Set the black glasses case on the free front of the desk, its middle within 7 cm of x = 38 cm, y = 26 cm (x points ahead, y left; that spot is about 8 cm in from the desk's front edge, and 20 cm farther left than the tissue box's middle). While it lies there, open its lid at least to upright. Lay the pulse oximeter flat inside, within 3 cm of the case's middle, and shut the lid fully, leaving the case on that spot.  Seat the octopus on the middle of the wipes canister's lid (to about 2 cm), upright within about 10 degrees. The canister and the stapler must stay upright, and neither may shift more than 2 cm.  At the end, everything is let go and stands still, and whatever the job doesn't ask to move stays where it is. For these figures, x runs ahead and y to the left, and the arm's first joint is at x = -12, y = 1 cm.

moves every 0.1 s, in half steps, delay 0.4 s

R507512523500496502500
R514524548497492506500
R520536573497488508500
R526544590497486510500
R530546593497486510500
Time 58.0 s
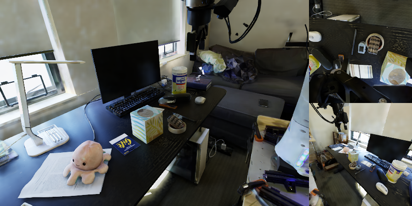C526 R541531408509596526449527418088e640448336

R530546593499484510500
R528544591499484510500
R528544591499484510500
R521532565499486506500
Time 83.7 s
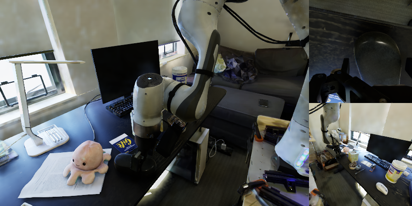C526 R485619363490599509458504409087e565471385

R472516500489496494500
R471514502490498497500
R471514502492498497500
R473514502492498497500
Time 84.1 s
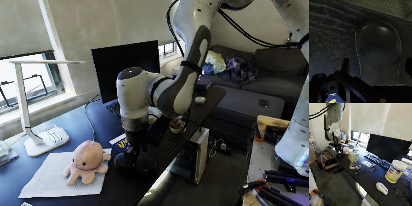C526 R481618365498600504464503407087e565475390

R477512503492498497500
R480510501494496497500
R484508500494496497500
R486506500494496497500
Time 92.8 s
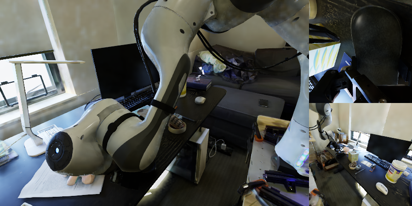C526 R475614363523574564476568430065e546490359

R502506498
R502506498
R500504498
hold
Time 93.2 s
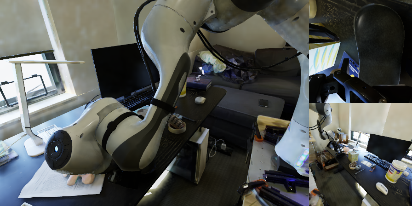C526 R475613363522574563476567430088e546489359

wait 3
R498506500485502506500
R498510500470502512500
R502510502458502514500
R509502509451500516500
R513496508449498515500
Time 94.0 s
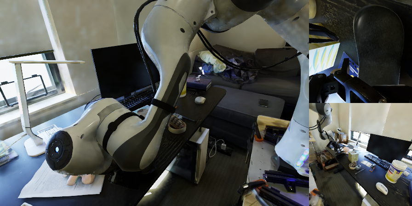C526 R475614362522575563476567429087e547489360

R516492504449498515500
R518494500451498516500
R519494496451498516500
R517496494451498516500
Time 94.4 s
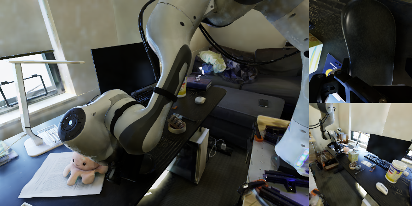C526 R473618362516587546470549418087e549486367

R515498494451498518500
R513496496466496512500
R512492498481496506500
R509490493492496501500
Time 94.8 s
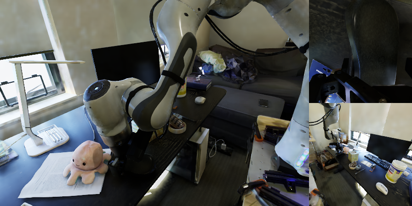C526 R473619362508597521466522409087e556480379

R504488486
R502490488
R501490494
R502492500
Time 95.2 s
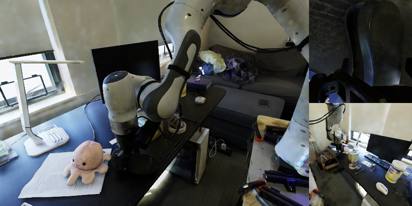C526 R475619363502600504466504406087e560479388

R501494504
R503496505
R503498505
R504498503
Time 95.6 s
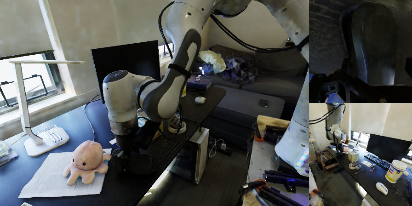C526 R475619361502600503467503406087e561479388

hold
hold
hold
hold
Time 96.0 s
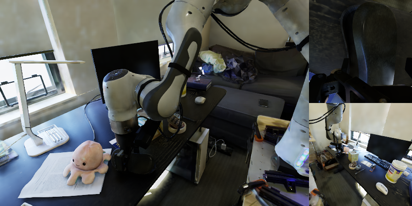C526 R475618362501600503467503406087e561478388

R500500500500500500460
R500500500500500500460
R500500500500500500460
R500500500500500500460
R500500500500500500460
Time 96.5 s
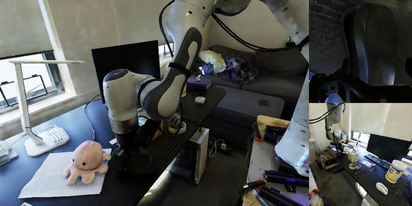C526 R475618362501600503467503406085e561478388

R500500500500500500460
R500502500500500500460
R500502500500500500460
hold
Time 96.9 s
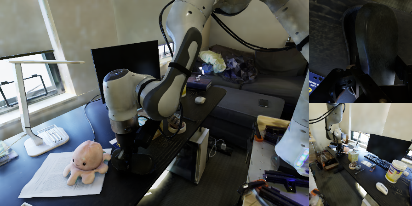C526 R475618362501600503467503406054e561478388

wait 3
R500498500510500497490
R498494498521500493490
R499490496534500488490
R493486495546502486490
R484484496552504487490
R478482497556504489490
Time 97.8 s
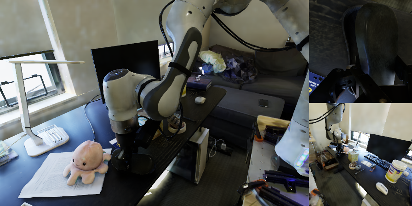C526 R475618362502600503467504406054e561478387

R474484498556502489490
R472488500556502489490
R470494498554502489490
R466504495552504491490
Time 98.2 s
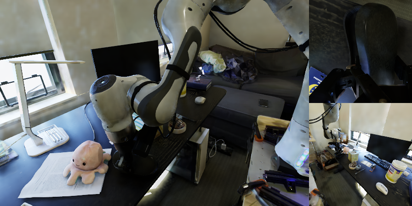C526 R478617360511597521470524408053e557478378

R466512495552504491490
R466516495550502491490
R467518493547502492490
R467518493545502492490
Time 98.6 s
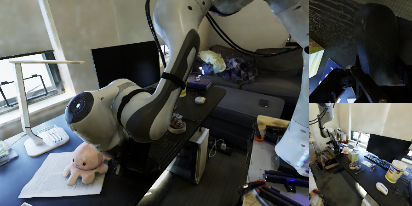C526 R478612359519587545474549417053e552480366

R469518494543502494490
R468518496541502495490
R470516496537502497490
R472516496534502499490
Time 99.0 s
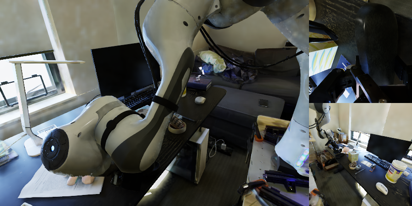C526 R477612358525574563479568429053e547488355

R474514497528500500490
R474514497524500501490
R476512499518500502490
R478510501514500504490
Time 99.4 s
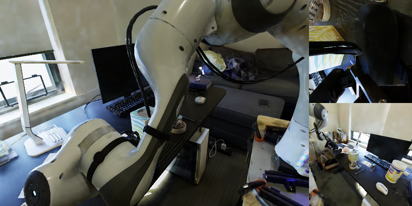C526 R476612357529561574483579442053e543498347

R479508503512498504490
R481506504510498503490
R484506502510498503490
R488506500508498503490
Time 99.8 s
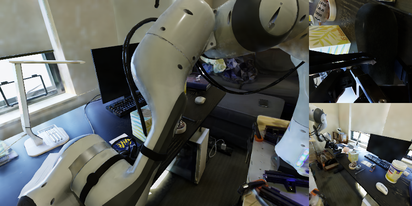C526 R475613356530554578484584448053e542505342

R492506499506498503490
R496504499
hold
hold
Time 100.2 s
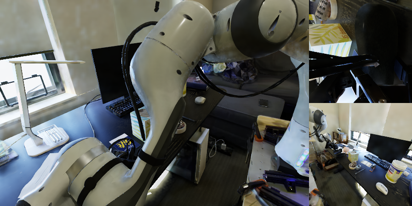C526 R474613357530553580484585450053e542507341

hold
hold
hold
hold
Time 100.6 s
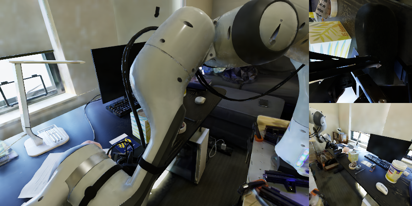C526 R473614356528551581484586452053e541509340

hold
hold
hold
hold
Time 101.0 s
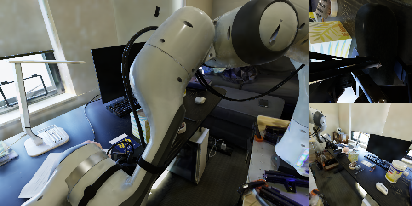C526 R472614356528551581483586452053e541509340

hold
hold
hold
hold
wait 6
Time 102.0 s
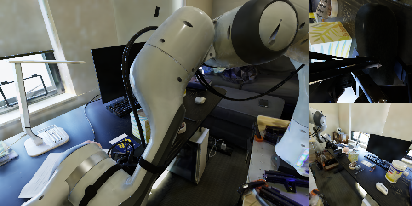C526 R473614357529551581483586452053e541509340

hold
hold
R498502500498500500524
R498502498498500500524
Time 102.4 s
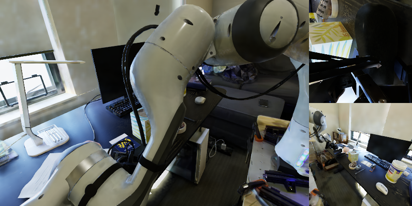C526 R473613357529551581483586452053e541508340

R498502498498500500524
R498504498498500500517
R498504498500500500507
R498504500
R498504500
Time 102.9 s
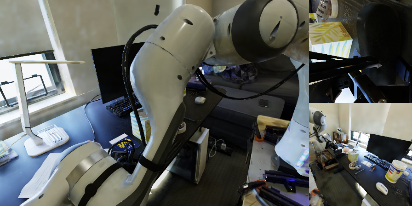C526 R473613357529551581483586452066e541508340

R498504500
R498504500
R498504500
R498504500
R498504500
R491492477
R484478455
R476458436502500498500
R476442426503498496500
R484412441495490491500
R491390462485480488500
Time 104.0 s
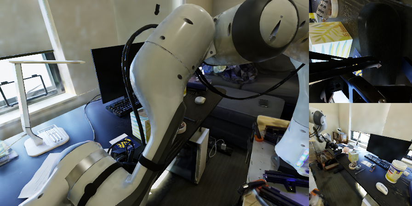C526 R473613356528551581483586452077e542508340

R503366494476472485500
R516346518470466484500
R536368549468464484510
R557394572470464486510
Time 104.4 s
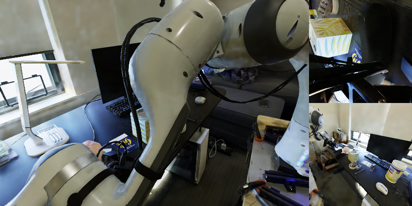C526 R468606346525553581484585449077e543506336

R566430576476468487507
R576462583479470489500
R578480583481470489500
R579488585479470489500
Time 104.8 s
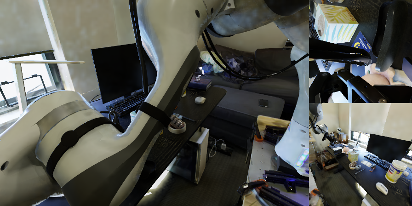C526 R466587346517563575496577436084e548489342

R564488563485476492500
R564484565485476494500
R562482565485476494500
R565482571481472491500
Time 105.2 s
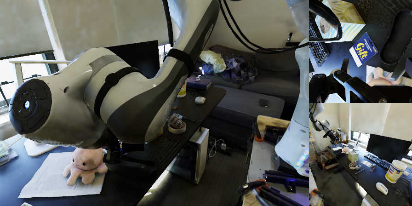C526 R473582358511571569508569428088e558471353

R553480558485478494500
R554480562485478494500
R554480564485476494500
R557482570483474494500
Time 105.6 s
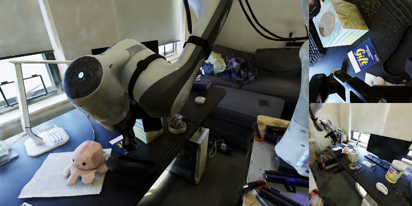C526 R480583369506577564518562423088e568462359

R547482557487478494500
R548480563486478496500
R550480563485476494500
R553482572483472494500
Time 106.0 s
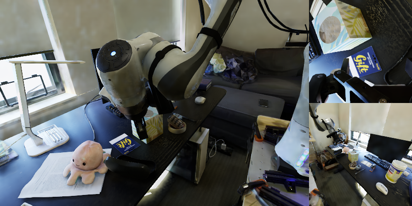C526 R486583378503582557527554420088e577456362

R543480558486478496500
R544480562486478496500
R546482563484476496500
R551484571483472494500
